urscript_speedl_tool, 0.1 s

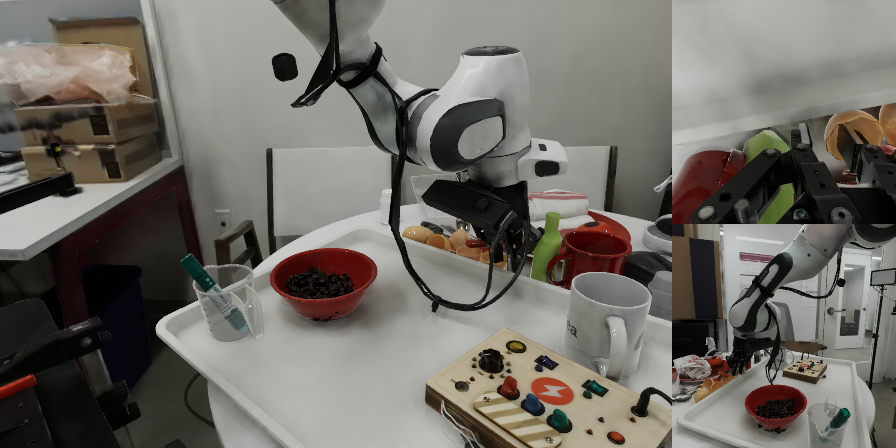R 254 372 670, 17 97 15, -53 -3 85, 24. Camera 403, -3 39 92, 100 6 0

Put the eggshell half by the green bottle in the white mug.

speedl(in_tool([0.000, 0.000, 0.000, 0.00, 0.00, 0.00]), a=5)
rq_move(188)
